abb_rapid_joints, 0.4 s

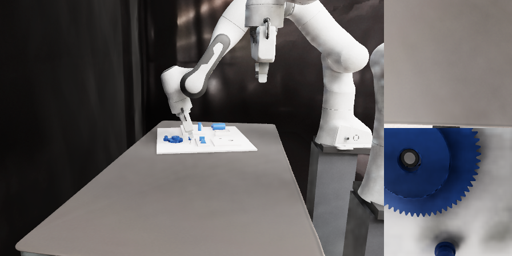R joints 4 42 -2 -104 -2 128 35, 578 -238 31, -30 -7 -95, 24 -97 0, 28. L joints 1 -38 0 -159 -1 121 45, 331 255 315, 1 -2 -100, 3 -100 2, 78. Camera 381 1052 374, 14 -96 -23, -99 -15 0
T_ROB_R: MoveAbsJ [4.1,42.0,-2.4,-103.6,-2.4,127.9,34.9], vmax, fine, tool0;
T_ROB_R: g_MoveTo 28.4;
T_ROB_L: MoveAbsJ [0.8,-38.3,0.4,-159.0,-0.9,121.2,45.1], vmax, fine, tool0;
T_ROB_L: g_MoveTo 78.0;

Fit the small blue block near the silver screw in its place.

T_ROB_R: MoveAbsJ [4.1,42.4,-2.4,-103.3,-2.3,128.1,35.0], vmax, fine, tool0;
T_ROB_R: g_MoveTo 28.8;
